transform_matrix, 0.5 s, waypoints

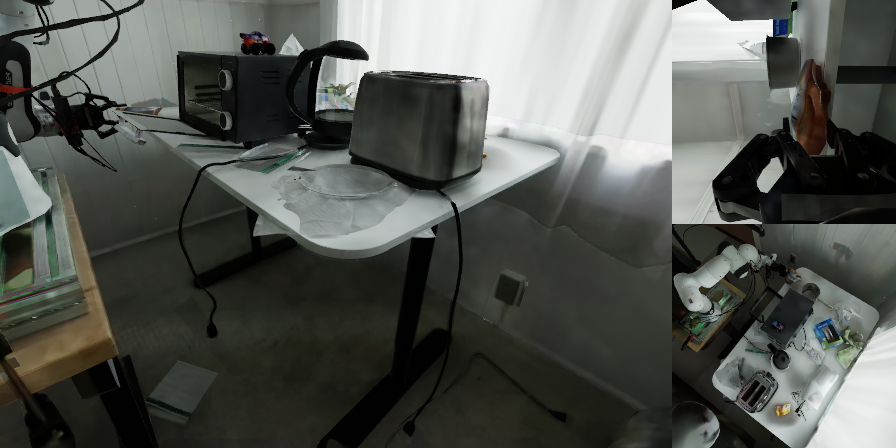R 277 646 21, 100 6 2, 2 2 -100, 44. Camera 115 -648 236, 56 67 -49, 78 -63 2
matrix: 0.057 0.015 0.998 0.277 -0.998 0.021 0.056 0.646 -0.020 -1.000 0.016 0.021; gripper: 0.044

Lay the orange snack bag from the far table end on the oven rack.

matrix: 0.073 0.001 0.997 0.282 -0.997 0.001 0.073 0.649 -0.001 -1.000 0.001 0.024; gripper: 0.045
